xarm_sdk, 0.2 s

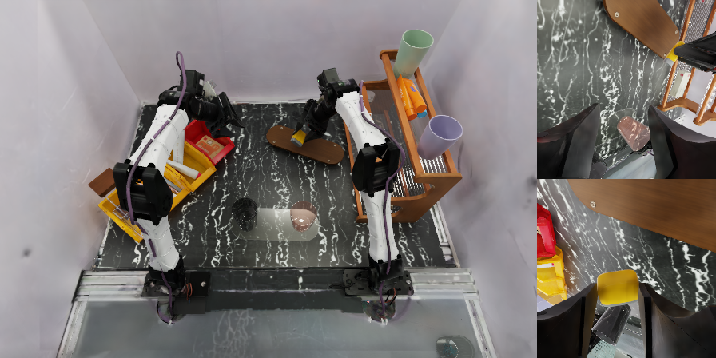R 473 -95 138, 21 43 -88, -33 -81 -48, 41. L 438 122 220, 42 -54 -73, 14 -75 64, 46. Camera -176 2 947, 50 2 -86, 0 -100 -2
right.set_servo_cartesian([472.7, -95.3, 137.6, -151.2, -1.4, -23.1])
right.set_gripper_position(385)
left.set_servo_cartesian([437.9, 122.3, 220.3, 138.4, -13.9, 22.6])
left.set_gripper_position(431)

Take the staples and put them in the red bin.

right.set_servo_cartesian([460.3, -59.3, 186.3, -144.1, 15.4, -35.6])
right.set_gripper_position(0)
left.set_servo_cartesian([426.1, 95.2, 247.5, 134.0, -17.7, 16.3])
left.set_gripper_position(443)
